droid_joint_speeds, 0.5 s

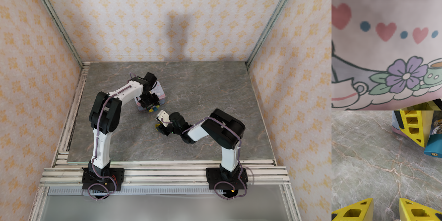R joints 48 109 36 40 -6 -3, 278 34 26, 47 69 -55, 82 -57 -1, 24. L joints -24 122 92 -50 15 -53, 369 60 48, 1 -30 -95, 40 -87 28, 23. Camera -162 6 963, 49 -1 -87, -1 -100 1

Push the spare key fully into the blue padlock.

[0.01, 0.00, 0.00, 0.00, 0.01, 0.00, 0.73, 0.00, 0.00, 0.00, 0.00, 0.00, 0.00, 1.00]
